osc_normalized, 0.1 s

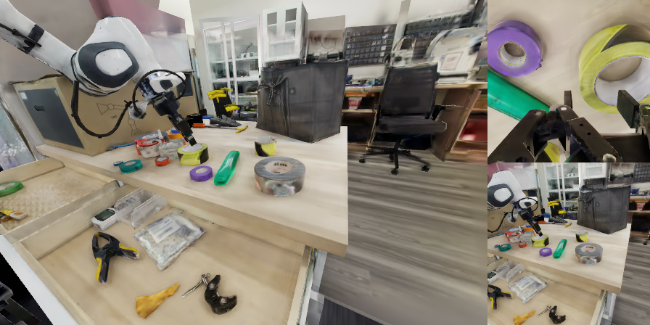R 700 -173 94, 28 -19 -94, 52 85 -1, 51. Camera 269 -600 281, 79 42 -44, 43 -90 -7

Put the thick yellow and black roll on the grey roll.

[0.012, -0.006, -0.059, 0.000, 0.000, 0.000, -0.17]
